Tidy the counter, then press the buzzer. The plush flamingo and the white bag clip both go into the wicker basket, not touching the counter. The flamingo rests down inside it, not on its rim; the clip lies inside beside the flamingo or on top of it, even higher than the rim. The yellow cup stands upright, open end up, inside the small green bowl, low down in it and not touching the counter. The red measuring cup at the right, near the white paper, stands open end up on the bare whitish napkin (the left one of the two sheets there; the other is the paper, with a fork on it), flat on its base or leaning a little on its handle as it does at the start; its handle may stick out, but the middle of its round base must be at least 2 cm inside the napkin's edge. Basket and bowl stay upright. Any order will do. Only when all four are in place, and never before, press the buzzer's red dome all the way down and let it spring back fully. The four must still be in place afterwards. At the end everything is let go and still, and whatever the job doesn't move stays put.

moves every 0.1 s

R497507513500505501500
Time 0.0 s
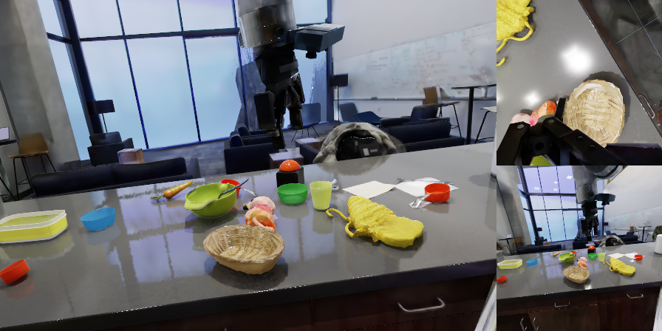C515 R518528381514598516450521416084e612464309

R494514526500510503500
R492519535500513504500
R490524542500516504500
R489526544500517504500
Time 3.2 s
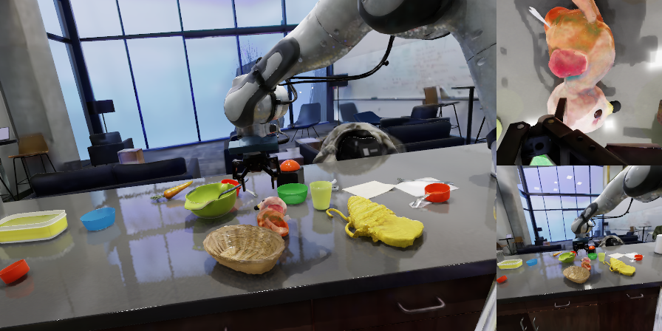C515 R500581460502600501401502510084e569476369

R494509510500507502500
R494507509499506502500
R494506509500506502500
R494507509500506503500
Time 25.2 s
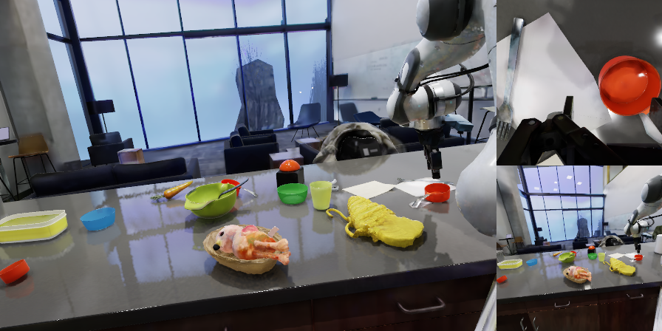C515 R652589482518598505465511407072e603475376

R503507509502501503500
R502506509501501503500
R501506509501501503500
R501506508501501503500
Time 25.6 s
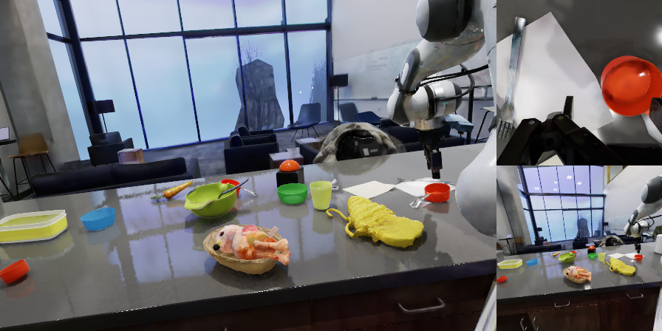C515 R652589483517598506465512407072e604476377

R501506507
R501504504
R500502503
hold
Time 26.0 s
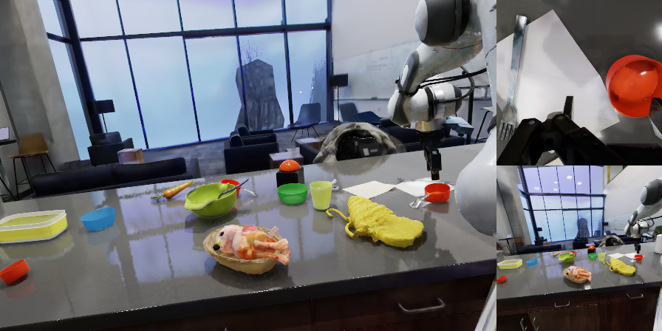C515 R653591484516599506464511407072e604477378

hold
R499498499
R500499498
R500499498
R500499497
R500499498
R499499498
R499499498
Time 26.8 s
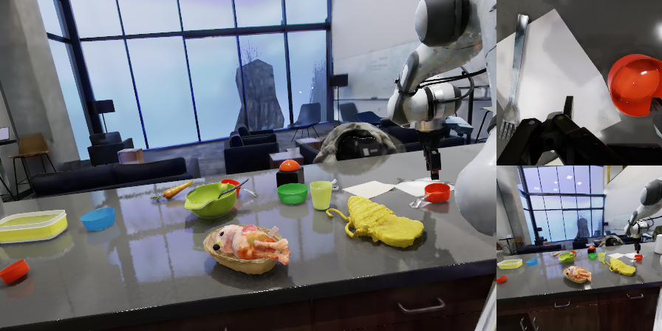C515 R653591485516599506464512407072e604477379

R501509496500500500468
R502517495500500500468
R502523494500500500470
R502520496501500500480
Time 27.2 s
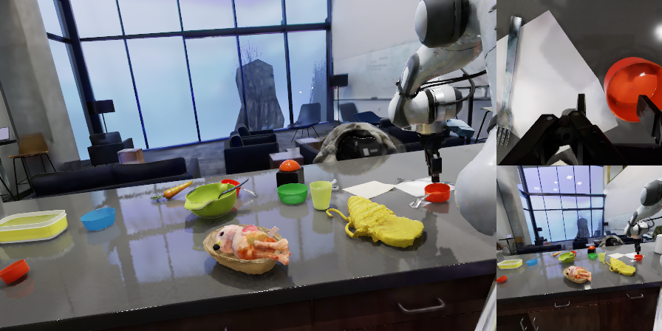C515 R653594483515599505464511407046e604478379

R502519499501500499489
R502517501
R501516502
R502515503
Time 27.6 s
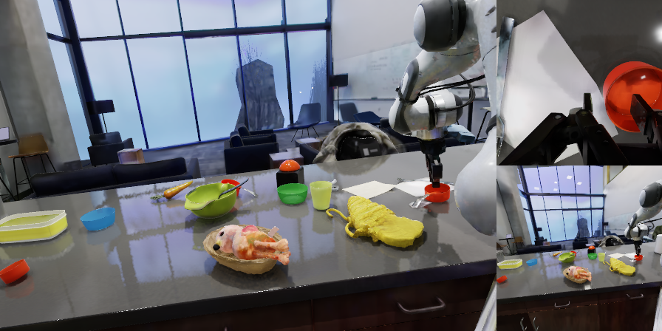C515 R654598483516599505464511407040e605479381

R502515503
R502514503
R502514503
R501511503
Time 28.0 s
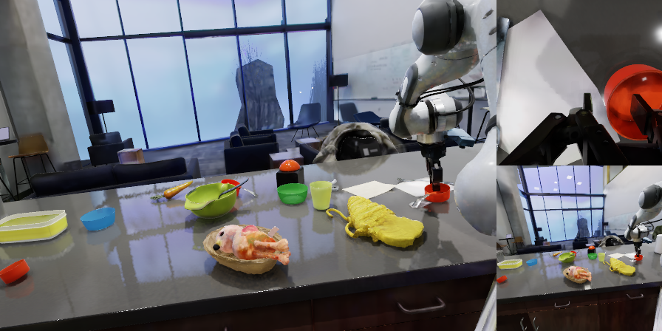C515 R654601483516599505464511407040e605480382

R501509503
R500506503
R500504503
R500503503
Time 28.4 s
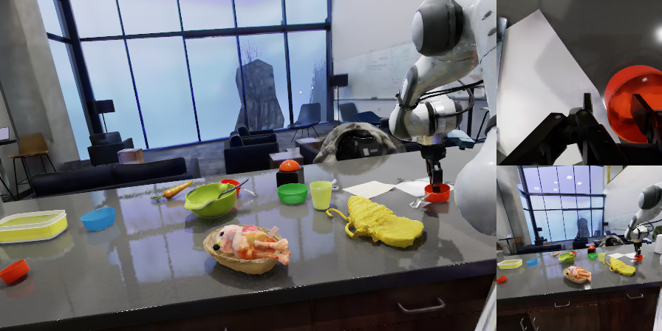C515 R654602483516599505464511407040e605481383

R500503503
R500503502
R500503501
R500502500
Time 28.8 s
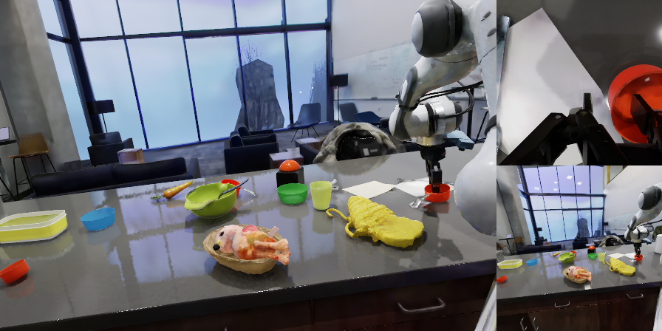C515 R654603484516598506464512407040e605481383

hold
hold
hold
hold
R500500499500500501460
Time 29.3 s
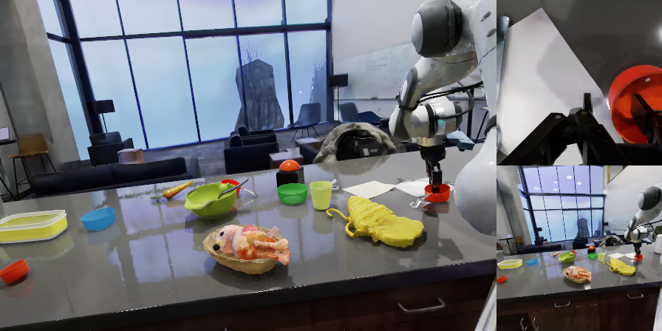C515 R654603484516598506464512407039e605481383

R500500499500500501460
R500499499500500500463
R500499499500500500472
R499499499500500500481
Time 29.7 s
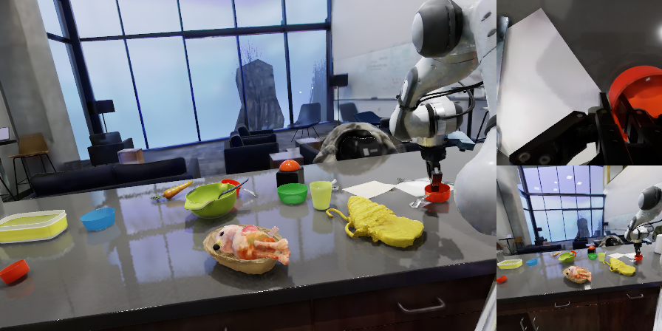C515 R655603484516599506464512407010e605481383

R499499499500500500491
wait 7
R498479500
R496458502
R484448513500501500496
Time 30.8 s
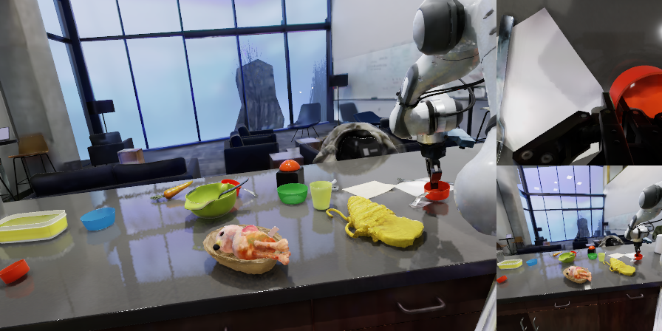C515 R654599484515599507464512408004e605480382

R473444524499502500496
R466455532499503499496
R464469536498504498496
R471482534498504497496
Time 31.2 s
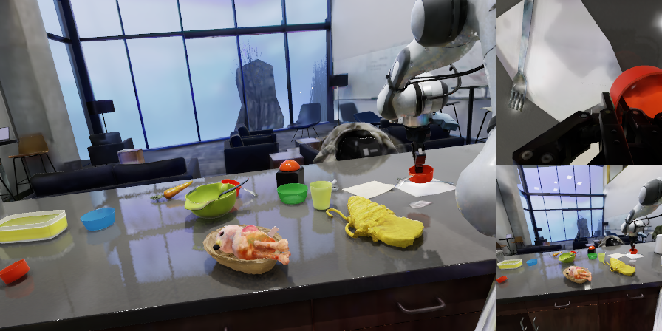C515 R642586491513599508464512408004e602478380

R475490535498504497496
R477495537498504496496
R480497537498504496496
R478498539498505496496
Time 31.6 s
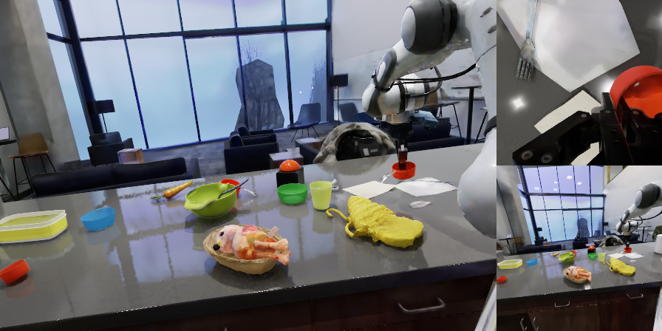C515 R632585499512599508462512408004e599481383

R476498541498505496496
R478498539498505496496
R476501540498504496496
R475504541498504496496
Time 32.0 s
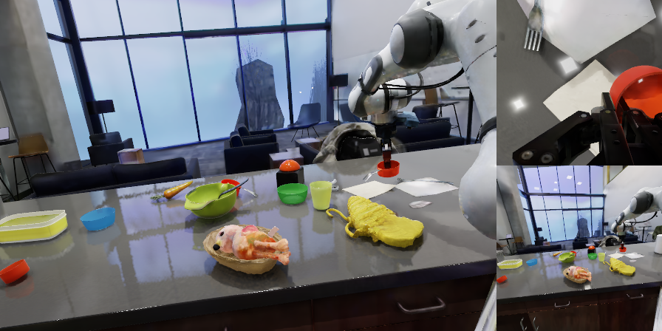C515 R623585508513599507461511409004e597486389

R477506539498504496496
R480515537499505496496
R483522533499505496496
R487525529499505496496
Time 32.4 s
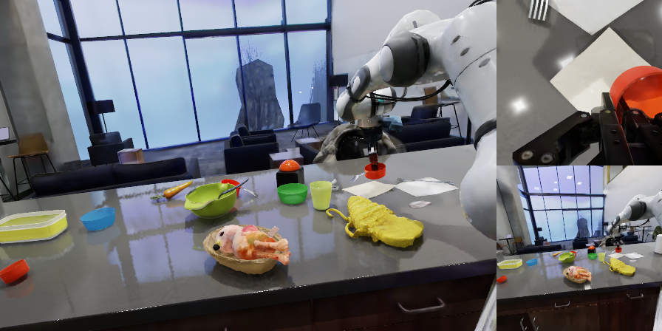C515 R615589516513599506460511409004e595494395

R492519522499504497496
R497517517499504497496
R501514512499503497496
R502513509499503497496
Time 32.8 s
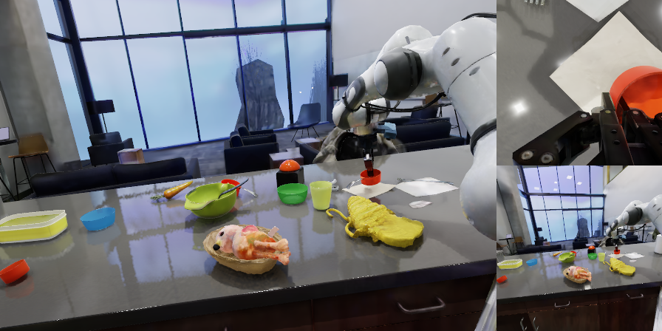C515 R613596519514599506459511409004e594500399

R502512507500503497496
R502510508500503498496
R502509508501503498496
R502509509501503498496
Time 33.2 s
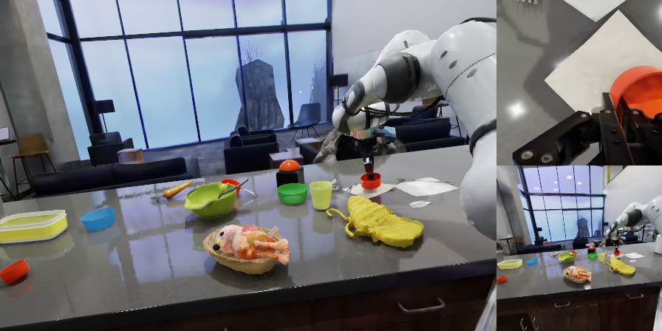C515 R613599518514599504459510409004e594501400

R502509509501503498496
R502509509501503498496
R502506510501503498496
R502503510502502498496
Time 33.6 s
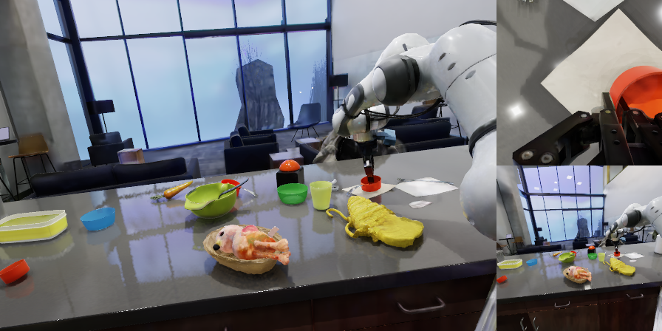C515 R614602518514599504459510410004e594502400

R502500510502502498496
R502499510502502498496
R502499509501502498496
R502500508501503498496
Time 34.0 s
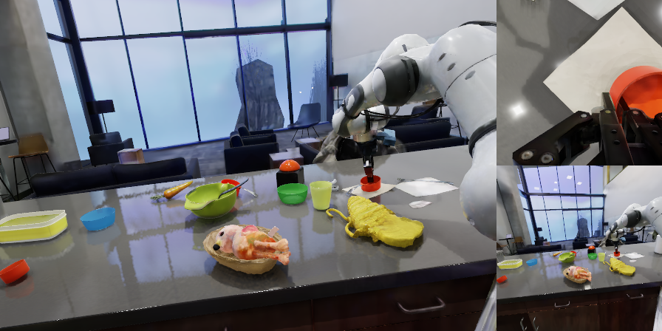C515 R613602519515599505458511410004e594503401

R502500507501502498496
R502501505
R502500503
R503500501
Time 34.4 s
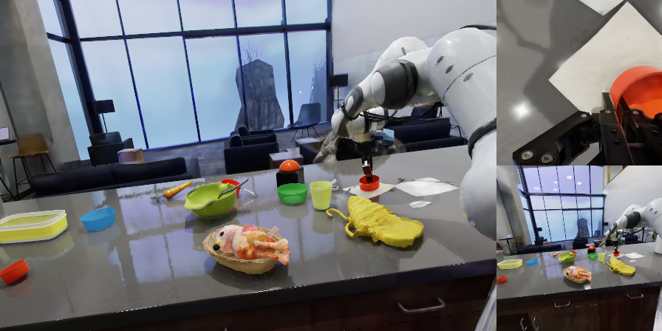C515 R613602521515599506457512411004e594504401

R503499499
R502500498
R502500497
R501500497
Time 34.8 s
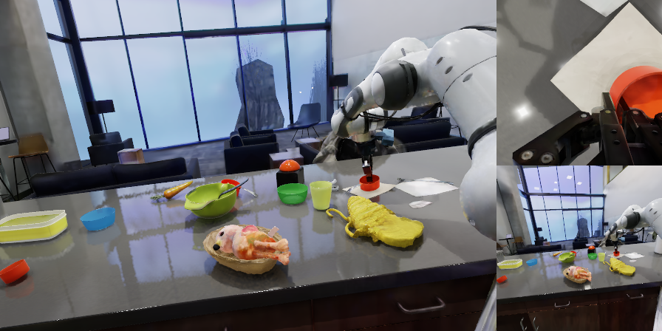C515 R614602521516599506457512411004e594505402

R501500497
R500500498
hold
hold
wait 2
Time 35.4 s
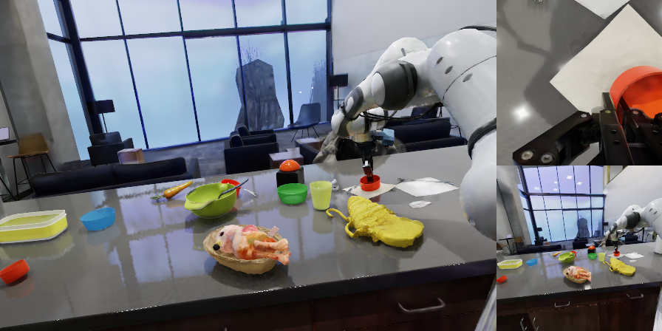C515 R614602521516599505457512411004e594505402

R499499499500500500528
R500499499500500500528
R500500499500500500526
R500500500500500500517
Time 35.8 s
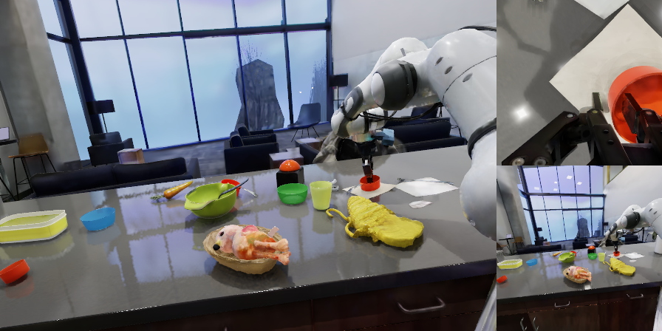C515 R614602521516598505457512411023e594505402

R500500500500500500509
hold
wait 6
R497479499500500502500
R494458498501500503500
